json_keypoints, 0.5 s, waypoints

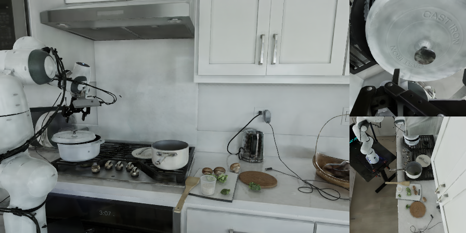R 254 557 259, -9 39 -91, -97 -23 0, 87. Camera 37 -803 498, 55 82 -16, 83 -55 1
{"arm": {"points": [265.4, 509.7, 368.4, 306.0, 569.1, 258.6, 202.2, 545.1, 258.9]}}

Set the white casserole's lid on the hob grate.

{"arm": {"points": [259.9, 532.6, 305.3, 300.7, 592.3, 195.7, 197.4, 568.1, 195.5]}}
